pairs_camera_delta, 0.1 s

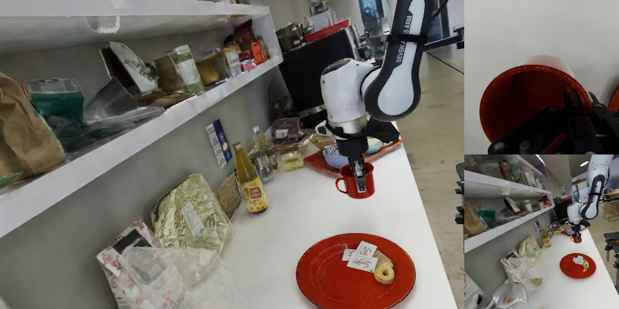R 354 89 814, 33 86 39, -19 46 -87, 7. Camera 552, -32 -90 -30

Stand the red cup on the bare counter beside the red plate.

position x=+10 y=+31 z=+10 rotation rx=+0.0 ry=+0.0 rz=-0.1 grip=-7
